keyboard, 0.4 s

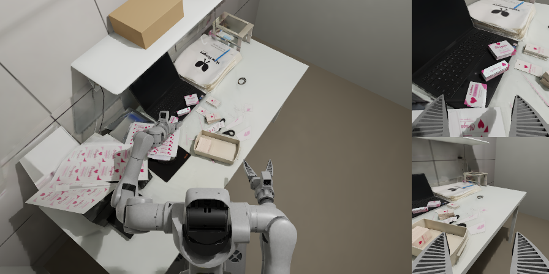R 261 1169 469, 0 38 92, 100 1 0, 119. L -203 1285 776, 11 72 69, 99 -3 -13, 119. Camera 1374, 0 89 46, 100 0 0

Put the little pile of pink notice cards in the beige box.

L> a5 f3 s2 k1 j1
